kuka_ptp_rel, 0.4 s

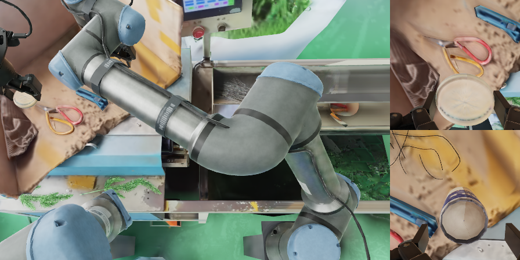R joints -34 -127 -56 -86 90 52, 529 214 145, 0 -1 -100, 5 -100 1, 88. L joints -56 -75 -110 -85 90 34, 390 430 208, 0 -1 -100, -1 -100 1, 68. Camera 13 -41 932, 36 1 -93, 0 -100 -1

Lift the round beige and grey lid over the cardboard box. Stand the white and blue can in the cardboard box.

R: PTP_REL {A1 0.27, A2 15.35, A3 -18.22, A4 2.86, A5 -0.01, A6 0.30}
R: GRIP(87.4)
L: PTP_REL {A1 -3.43, A2 -0.73, A3 0.32, A4 0.41, A5 0.01, A6 -3.41}
L: GRIP(43.4)
